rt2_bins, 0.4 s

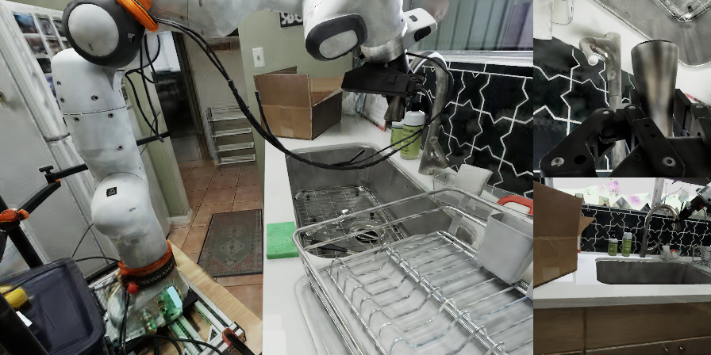R 602 -365 529, 65 3 -76, 3 100 6, 35. Camera -113 -626 683, 60 67 -44, 70 -70 -11

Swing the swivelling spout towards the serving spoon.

0 129 128 128 127 127 129 254
